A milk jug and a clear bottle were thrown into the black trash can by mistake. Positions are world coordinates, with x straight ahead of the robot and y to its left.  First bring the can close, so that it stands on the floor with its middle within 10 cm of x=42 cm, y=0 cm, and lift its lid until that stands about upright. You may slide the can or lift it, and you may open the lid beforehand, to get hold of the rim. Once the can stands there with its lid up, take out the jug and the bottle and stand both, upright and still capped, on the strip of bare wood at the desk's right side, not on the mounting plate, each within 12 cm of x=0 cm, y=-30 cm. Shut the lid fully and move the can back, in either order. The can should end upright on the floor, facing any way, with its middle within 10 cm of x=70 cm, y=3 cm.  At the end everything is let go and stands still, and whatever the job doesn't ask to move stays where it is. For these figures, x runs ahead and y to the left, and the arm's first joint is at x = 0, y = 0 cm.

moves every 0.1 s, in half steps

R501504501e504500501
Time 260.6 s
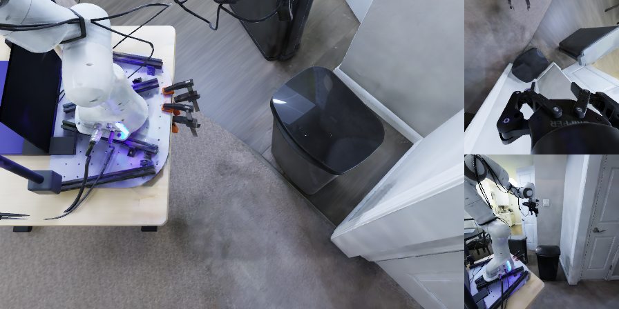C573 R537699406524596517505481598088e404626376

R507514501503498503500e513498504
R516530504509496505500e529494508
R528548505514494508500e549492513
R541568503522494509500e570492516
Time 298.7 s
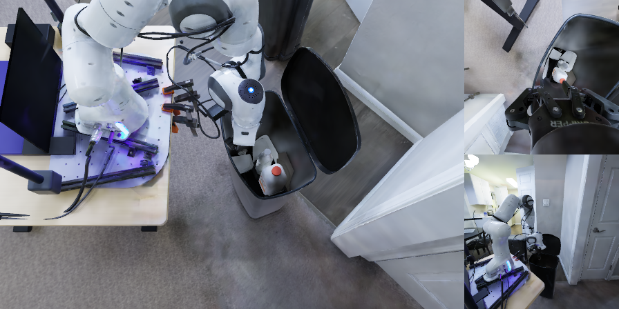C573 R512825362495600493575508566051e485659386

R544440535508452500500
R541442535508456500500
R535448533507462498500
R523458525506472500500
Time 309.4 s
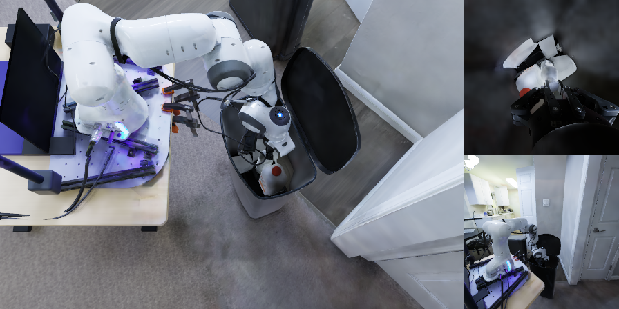C573 R540890375498600497516503599025e497724390

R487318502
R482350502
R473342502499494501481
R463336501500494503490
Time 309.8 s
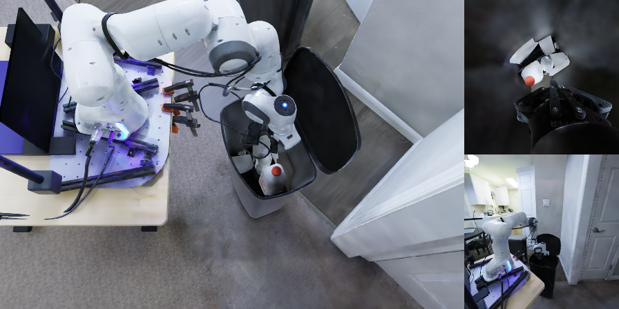C573 R543871375499600497517503598001e499707391

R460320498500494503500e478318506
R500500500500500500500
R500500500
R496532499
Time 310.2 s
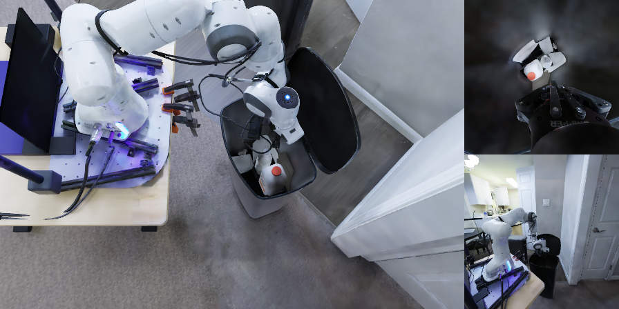C573 R543861376499600497517503598000e499696392

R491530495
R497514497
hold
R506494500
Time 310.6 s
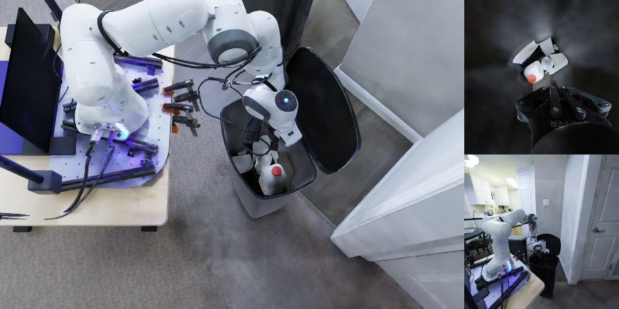C573 R542865375498600497517503598000e499700392

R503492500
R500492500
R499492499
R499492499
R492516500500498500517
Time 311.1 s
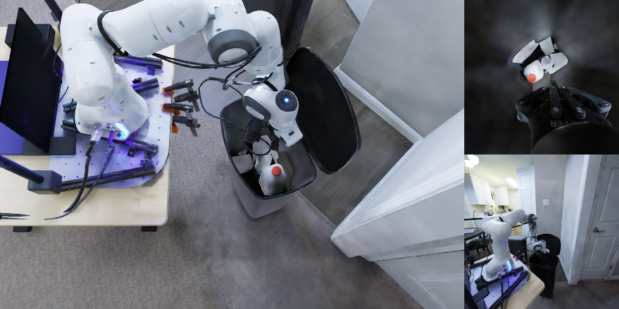C573 R543864375499600497517503598001e499700392

R486540500500498500517
R480560501500498500532
R480570501500496500523
R486570503500496500515
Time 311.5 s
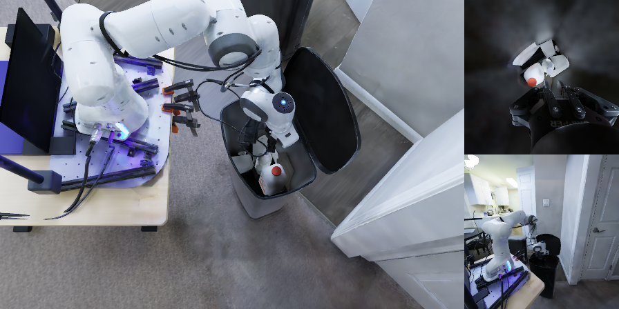C573 R539870375497600496517504598031e499704392

R496554502501496499506
R502546504503496497516
R504540504503496497516
R503538506503496497515
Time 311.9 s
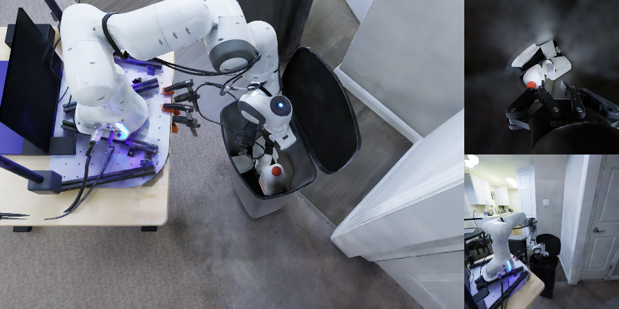C573 R538875375497600496517505599048e499709392

R502536504503496497506
R500536503
R499534504
R499534504
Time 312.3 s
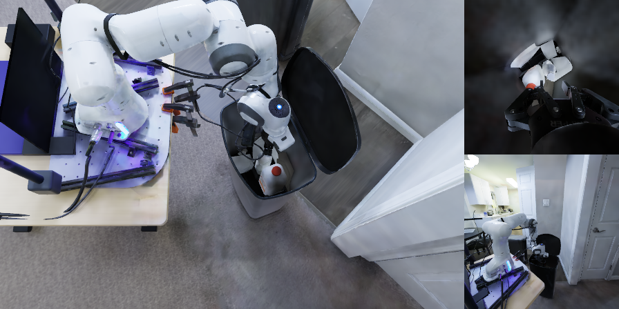C573 R537878375497600496517505598051e499712392

R502530504
R502524504
R504518504
R504514504
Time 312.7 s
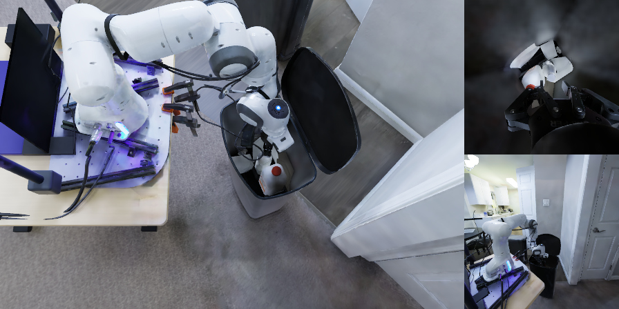C573 R537880375497600496517505598051e499714392

R504512504
R504512504
R501512501
R500510500
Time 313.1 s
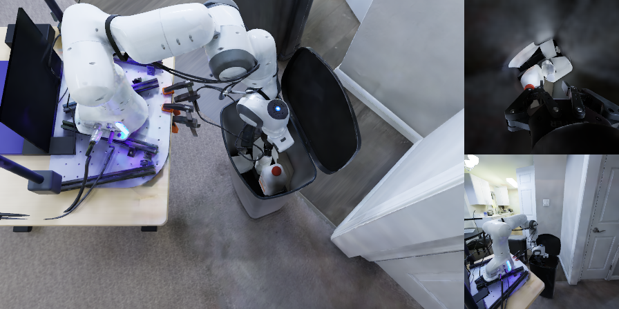C573 R538881375498600497516504599051e499715391

R500506500
hold
hold
hold
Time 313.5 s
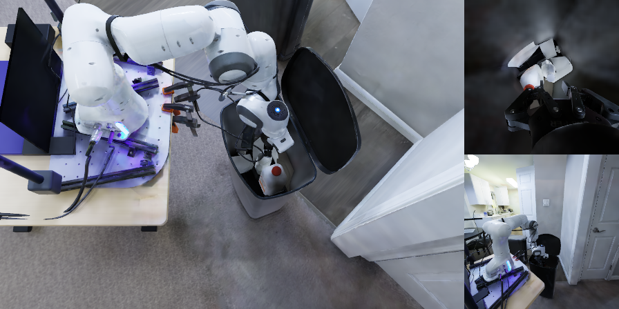C573 R538882375498600497515503599051e499716389

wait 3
R499520499
R497542500
R500540500
R500550500
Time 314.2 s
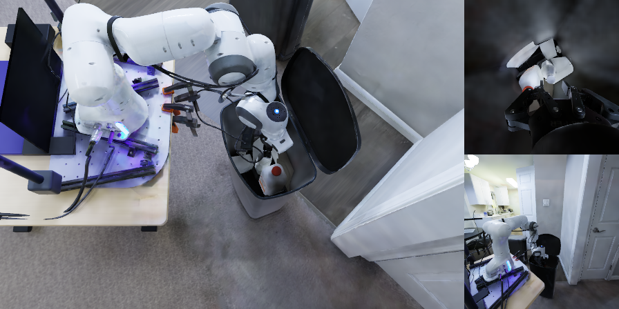C573 R537885375498600497514503599051e499719389

R503550500
R503550500
R503538500
R503534500
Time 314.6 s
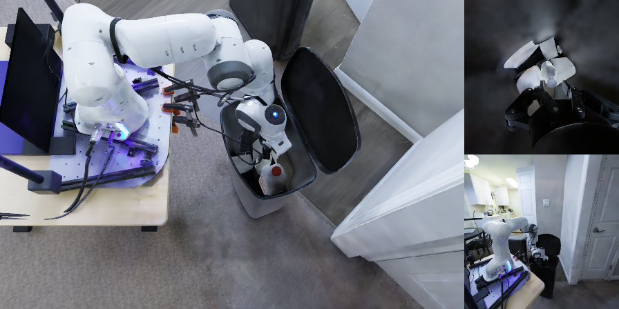C573 R537891375499600497514503599051e498725389

R504530498
R504528498
R504526498
R501522499
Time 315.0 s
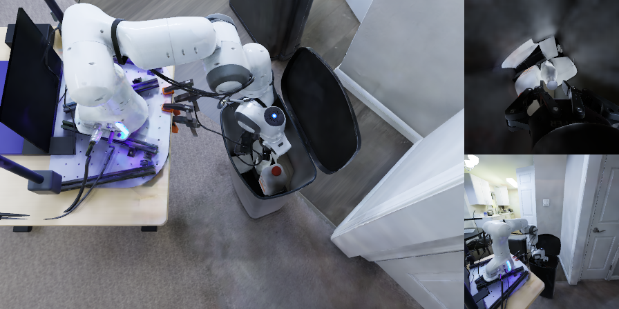C573 R537894376500600497513503599051e497729389

R500522497
R500522497499504504500
R500518497499504504500
R500514497499504504500
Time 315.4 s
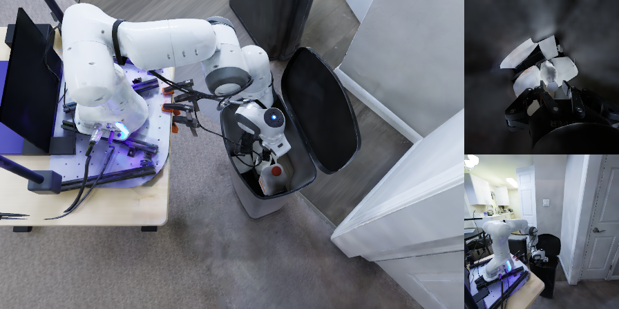C573 R538897376500600498513502599051e496731389

R500510497499504504460
R500506497497502506460
R498504496497502506460
R498504496497504506461
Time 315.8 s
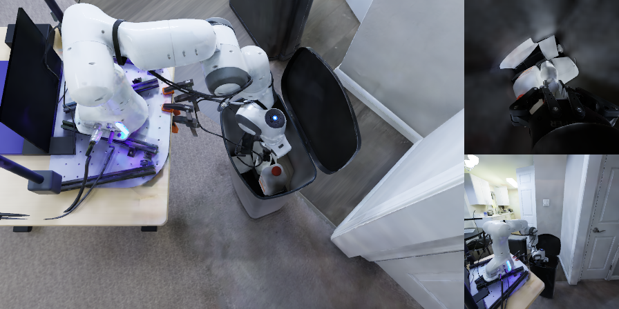C573 R538897375499600498514503599028e496732389

R499502499497502503470
R496504499499502501475
R496504499499500501475
R496504496500500500475
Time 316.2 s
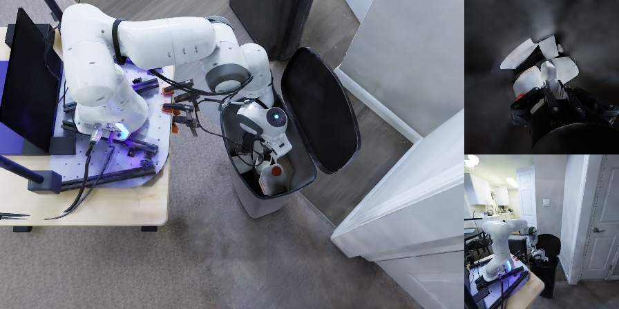C573 R538897376498600497514504599025e495732390

R496504496
R496504496
R496504496
R496502496
R496502496
R496502496
R497502497
R497502497
R497502497
R497502497
R497502497
R497502497
R497502497
R496502499
R496502499
R496502499
R496502499
R496482499
R497460500
R497434500
R499408501
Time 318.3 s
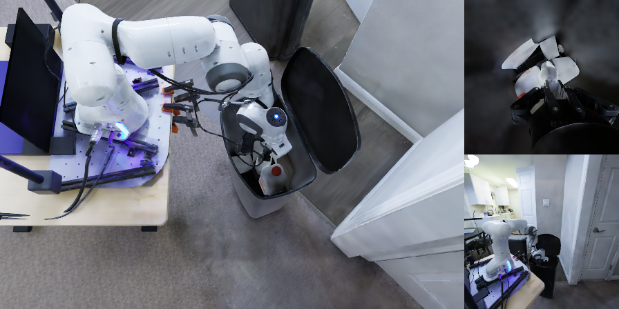C573 R538896375498600496515504599025e496730391

R497370506
R496340507
R492312509
R489344506
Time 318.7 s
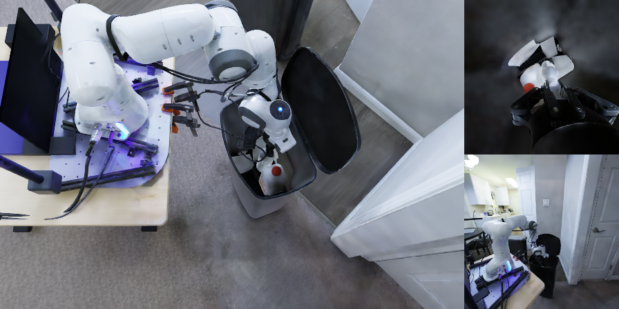C573 R540880375498600495515505599025e499715391

R480336509
R473330508
R471314508e474316516
R473348508e474350516
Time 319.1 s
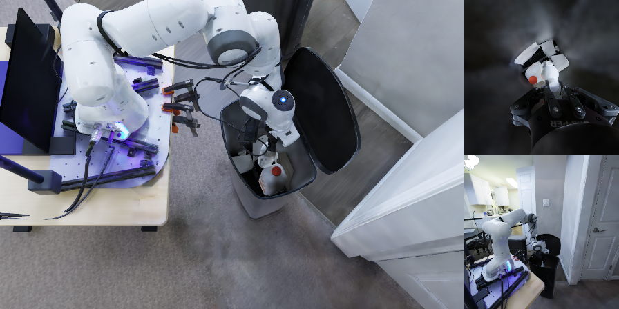C573 R540864374498600496516505599025e499699392

R469340509
R465334511
R462316508
R465350511
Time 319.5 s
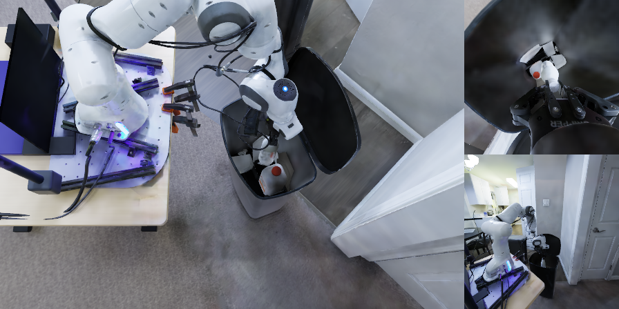C573 R540843373499600495515505599025e494680395

R462344514
R458338513
R455322507
R459358511
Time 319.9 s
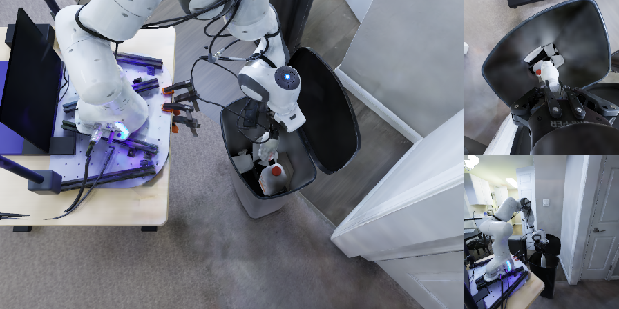C573 R538824372498600494515506599025e485663398

R455352516
R449346513
R449330507
R454364517507500501490
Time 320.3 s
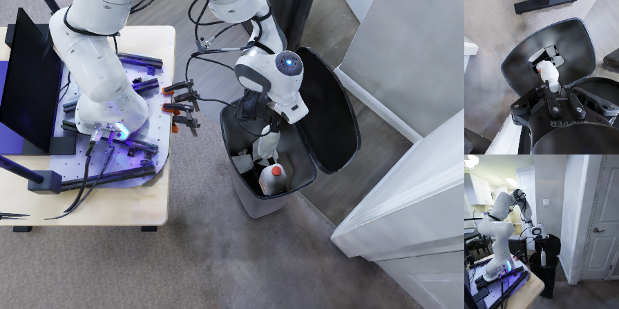C573 R537807370498600493514508599025e474651399

R450362521508500500490
R448356520508500500490
R447340516508500500490
R446328523511500500490
